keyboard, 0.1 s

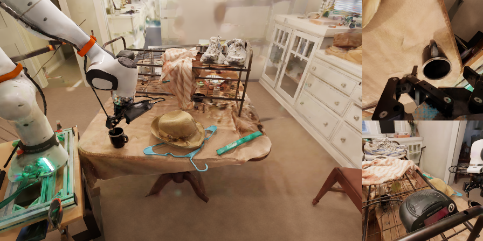R -287 552 733, -28 95 12, -55 -5 -83, 89. Camera 675, 0 57 82, 100 0 0

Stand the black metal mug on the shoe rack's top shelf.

> a1 f2 s2 q1
